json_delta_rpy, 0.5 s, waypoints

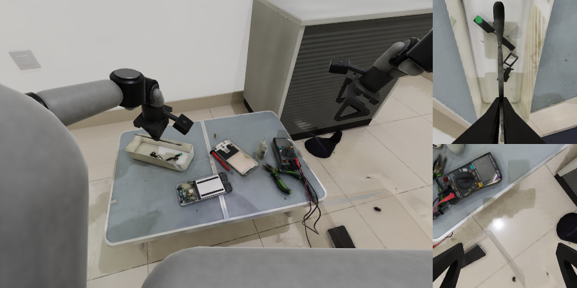R 561 -283 176, 15 35 -92, 92 -39 1, 89. L 524 248 93, 4 14 -99, -95 30 1, 3. Base. Camera 63 60 543, 69 1 -72, 1 -100 0

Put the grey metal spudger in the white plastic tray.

{"left": {"position": {"x": 1.0, "y": 1.9, "z": -60.1}, "rotation": {"roll": -0.3, "pitch": 0.0, "yaw": 0.8}, "grip": 0.00}}
